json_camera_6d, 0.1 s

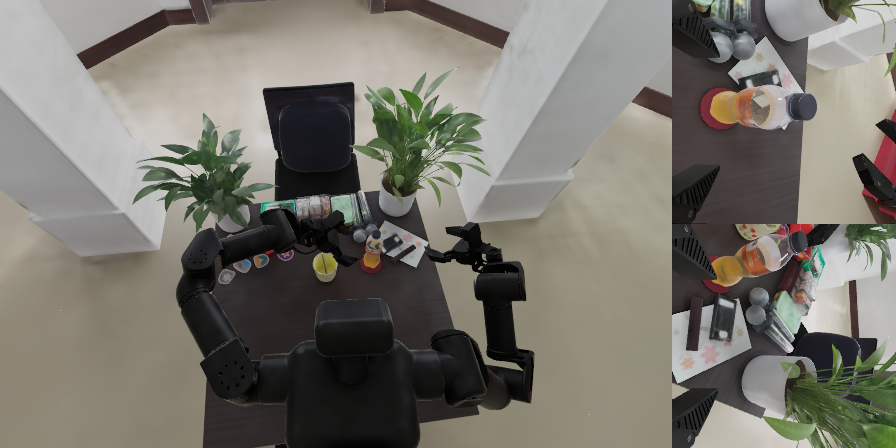R 343 51 1256, -54 -23 81, 75 -57 34, 108. L 71 87 1283, 69 26 67, 19 83 -52, 108. Camera 1323, 0 -51 -86
{"right": {"position": [0.343, 0.051, 1.256], "rotation": [-0.387, -0.789, -0.477, 0.748, -0.571, 0.338], "gripper": 0.108}, "left": {"position": [0.071, 0.087, 1.283], "rotation": [0.694, -0.492, -0.526, 0.195, 0.831, -0.521], "gripper": 0.108}}

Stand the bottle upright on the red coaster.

{"done": true}
